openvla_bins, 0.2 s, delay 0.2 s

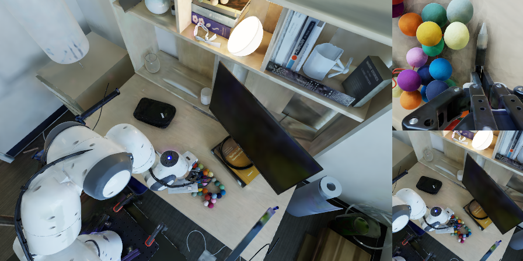R -38 251 1083, 18 44 88, -98 9 16, 9. Camera 1076, 0 -45 -89

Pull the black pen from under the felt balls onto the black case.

126 141 117 128 127 127 0
